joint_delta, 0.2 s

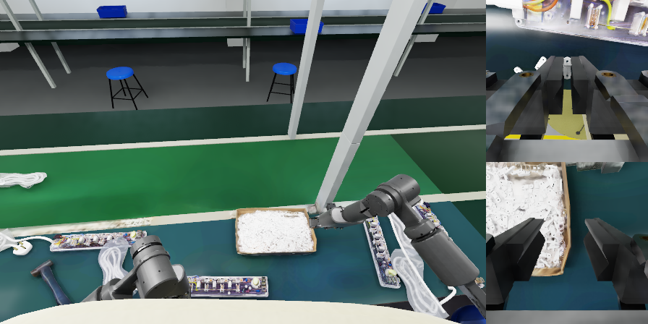R joints -64 66 60 -98 26 87 31, 552 -276 117, 38 8 -92, 3 -100 -7, 36. L joints -88 -98 148 -109 6 114 -64, 321 186 68, -1 -1 -100, 15 -99 1, 6. Torso joints 235. Base. Camera 117 -1 852, 71 0 -70, 1 -100 1

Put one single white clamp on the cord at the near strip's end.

R500500500500500500500502 L457540456499443496577494
